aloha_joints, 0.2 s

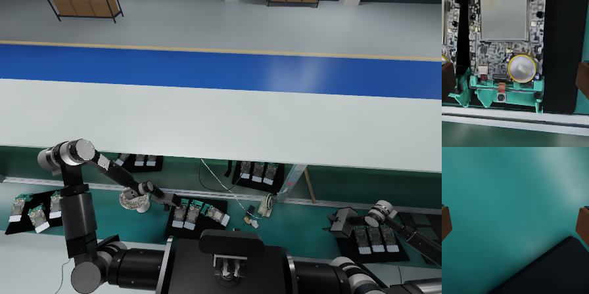R joints 40 11 -48 -122 89 63 -18, 305 -557 116, 24 15 -96, 84 -53 13, 74. L joints 147 -72 -97 -122 -8 1 27, 347 313 99, 7 -25 -97, 14 96 -24, 74. Camera -65 22 1195, 63 4 -78, 7 -100 1
[2.569, -1.259, -1.687, -2.133, -0.146, 0.016, 0.477, 1.00, 0.695, 0.190, -0.829, -2.125, 1.555, 1.104, -0.318, 1.00]

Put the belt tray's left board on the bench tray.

[2.569, -1.259, -1.687, -2.133, -0.146, 0.016, 0.477, 1.00, 0.505, 0.389, -0.646, -2.121, 1.510, 1.288, -0.433, 1.00]
